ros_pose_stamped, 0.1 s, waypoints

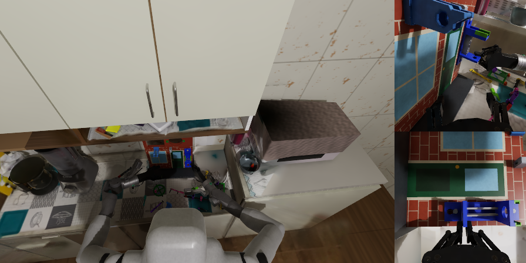R 560 -25 130, 82 57 3, -3 -1 100, 6. L 512 160 137, 46 -87 -17, -83 -49 27, 72. Camera -78 -32 1231, 63 -2 -77, -1 -100 2
right_pose: {position: {x: 0.5596, y: -0.0251, z: 0.1303}, orientation: {x: 0.319, y: 0.618, z: 0.635, w: 0.338}}
right_gripper: {position: 0.0062}
left_pose: {position: {x: 0.5123, y: 0.1598, z: 0.1374}, orientation: {x: 0.703, y: -0.304, z: 0.499, w: 0.404}}
left_gripper: {position: 0.0724}

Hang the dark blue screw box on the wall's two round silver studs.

right_pose: {position: {x: 0.5597, y: -0.0258, z: 0.1290}, orientation: {x: 0.319, y: 0.618, z: 0.635, w: 0.337}}
right_gripper: {position: 0.0187}
left_pose: {position: {x: 0.5122, y: 0.1602, z: 0.1374}, orientation: {x: 0.705, y: -0.304, z: 0.500, w: 0.400}}
